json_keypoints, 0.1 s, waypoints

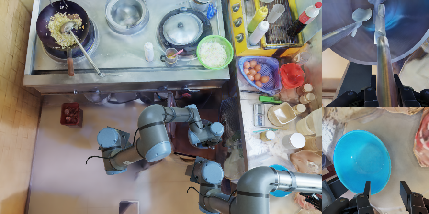R 34 -789 990, 16 32 -93, -42 -83 -36, 44. L 179 -298 711, -17 -12 -98, 52 -85 1, 25. Camera -72 -35 2303, 24 8 -97, 31 -95 0
{"right": {"points": [14.6, -827.8, 1101.8, 47.2, -762.8, 1001.2, 20.4, -815.7, 978.4]}, "left": {"points": [199.6, -283.6, 828.2, 190.8, -317.2, 711.2, 167.4, -278.9, 710.6]}}

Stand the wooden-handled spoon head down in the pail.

{"right": {"points": [14.8, -827.7, 1101.8, 47.4, -762.7, 1001.2, 20.3, -815.7, 978.3]}, "left": {"points": [199.6, -283.8, 824.2, 184.3, -306.6, 707.0, 173.9, -289.6, 706.7]}}
